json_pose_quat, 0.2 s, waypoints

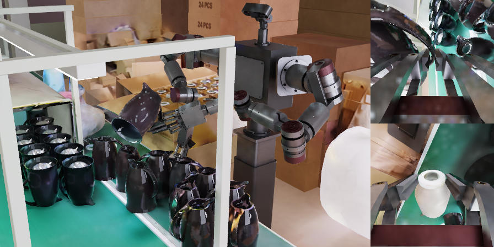R 323 -113 70, 10 -16 -98, 86 52 0, 57. L 564 75 355, 74 -56 -37, -43 4 -90, 10. Camera 1329 1414 936, -53 -78 -34, -83 56 0
{"right": {"position": [0.323, -0.113, 0.070], "rotation": [0.082, 0.490, 0.867, -0.045], "gripper": 0.057}, "left": {"position": [0.564, 0.075, 0.355], "rotation": [0.191, -0.450, 0.696, -0.526], "gripper": 0.010}}

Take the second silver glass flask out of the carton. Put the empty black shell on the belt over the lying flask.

{"right": {"position": [0.317, -0.108, 0.048], "rotation": [0.077, 0.492, 0.866, -0.047], "gripper": 0.024}, "left": {"position": [0.540, 0.068, 0.354], "rotation": [0.241, -0.385, 0.754, -0.475], "gripper": 0.000}}
